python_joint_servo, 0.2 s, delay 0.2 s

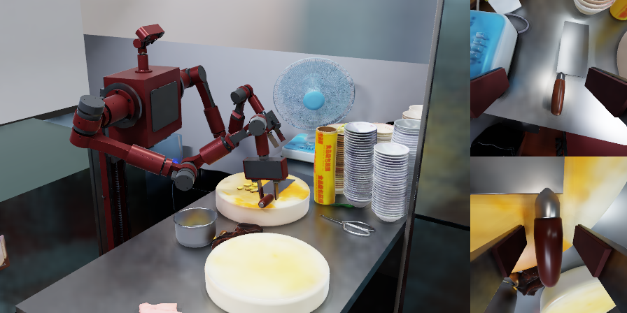R joints 157 -108 -93 -56 -9 115 -70, 578 -124 105, 16 -2 -99, 98 -13 16, 55. L joints -108 -86 114 -143 2 126 -21, 471 414 141, 57 -2 -82, -4 -100 0, 92. Camera 1026 -1741 874, -32 88 -34, 94 34 0
right.servo_j([2.742, -1.882, -1.615, -0.978, -0.157, 2.012, -1.214])
right.gripper.move(0.055)
left.servo_j([-1.893, -1.496, 1.982, -2.495, 0.040, 2.195, -0.363])
left.gripper.move(0.092)

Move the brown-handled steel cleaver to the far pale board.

right.servo_j([2.734, -1.882, -1.613, -0.961, -0.156, 1.988, -1.215])
right.gripper.move(0.048)
left.gripper.move(0.091)
